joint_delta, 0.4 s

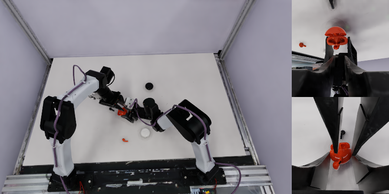R joints 39 122 50 55 -30 -17, 339 69 42, 32 92 -24, 95 -30 13, 49. L joints -21 121 96 -64 20 -84, 344 76 83, -11 -32 -94, 89 -44 5, 22. Camera -83 -31 918, 50 -2 -86, -4 -100 0

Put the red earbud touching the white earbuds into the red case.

R500500500500500500458 L489512502489502486500
